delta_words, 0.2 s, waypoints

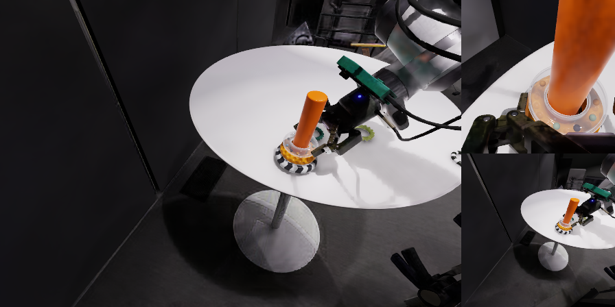R 177 371 391, -79 58 -19, -24 -1 97, 88. Camera 431, 0 73 69, 100 0 0

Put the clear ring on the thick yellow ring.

R right 42 up 17 away 9 tipnear 1
